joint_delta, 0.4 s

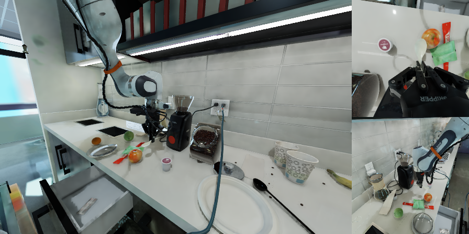R joints 1 15 -3 -130 0 140 -8, 517 -23 100, -7 -1 -100, -9 100 0, 11. Camera 91 -410 355, 85 48 -21, 50 -86 4

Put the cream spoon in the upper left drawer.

R500430528429504483328489
